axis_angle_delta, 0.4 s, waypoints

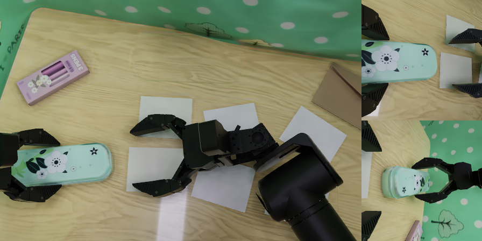R 287 119 27, -20 92 -34, 98 21 0, 98. L 259 263 23, 22 -46 -86, -97 -20 -14, 76. Camera 150 3 766, 29 4 -96, 12 -99 0

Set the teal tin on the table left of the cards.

right position: -0.2 1.5 -0.5; rotation: -0.05 0.12 -0.99 0.3; gripper: 8.9
left position: 0.0 0.0 0.0; rotation: 0.28 -0.61 -0.74 0.1; gripper: 9.2
